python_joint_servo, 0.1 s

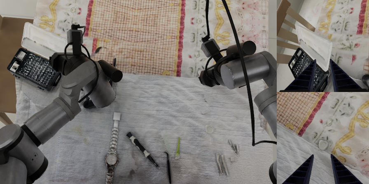R joints -67 -44 61 -57 -78 55 -98, 545 -203 59, 33 22 -92, 56 -83 0, 43. L joints -53 26 -46 -64 -3 82 35, 557 291 78, 56 56 -61, 29 -82 -49, 35. Camera 147 -8 1104, 29 3 -96, 10 -100 0
right.servo_j([-1.169, -0.766, 1.073, -0.992, -1.367, 0.957, -1.719])
right.gripper.move(0.043)
left.servo_j([-0.916, 0.449, -0.798, -1.118, -0.056, 1.439, 0.604])
left.gripper.move(0.035)

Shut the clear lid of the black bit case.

right.gripper.move(0.044)
left.servo_j([-0.902, 0.439, -0.750, -1.154, -0.085, 1.490, 0.474])
left.gripper.move(0.033)
